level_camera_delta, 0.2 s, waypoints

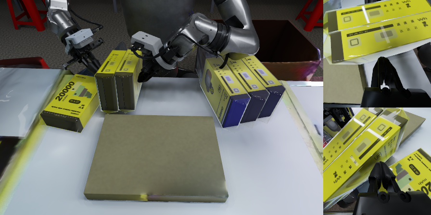R -163 349 460, 63 62 -48, -67 12 -73, 0. L -54 355 449, -65 75 10, 34 17 93, 0. Camera 433, 0 72 69, 100 0 0

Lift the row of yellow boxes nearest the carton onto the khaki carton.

R517495499498493492500 L487497499497504507500
